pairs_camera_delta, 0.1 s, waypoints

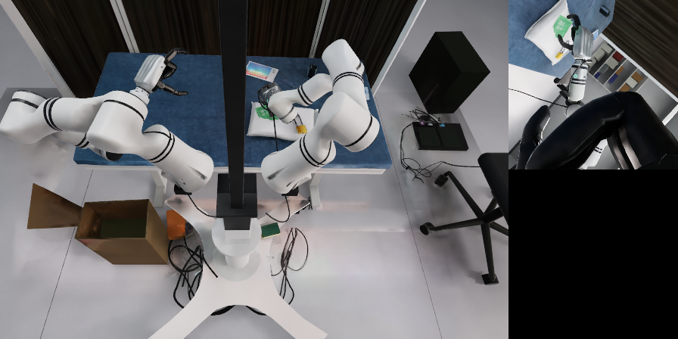R 58 -235 1208, -9 61 79, -33 -77 55, 63, tips -19 88 127, -31 140 144, -33 83 89, -45 83 72, -61 80 64. L -208 -289 917, 89 -4 45, 10 -95 -29, 103, tips 5 68 142, 14 159 143, 23 84 90, 37 81 76, 53 79 68. Camera 955, 4 -51 -86

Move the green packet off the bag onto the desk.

R: position x=+1 y=-18 z=-27 rotation rx=+0.5 ry=+0.0 rz=+0.1 grip=+11 thumb thumb_x=+0 thumb_y=-1 thumb_z=+1 index index_x=+0 index_y=-3 index_z=+0
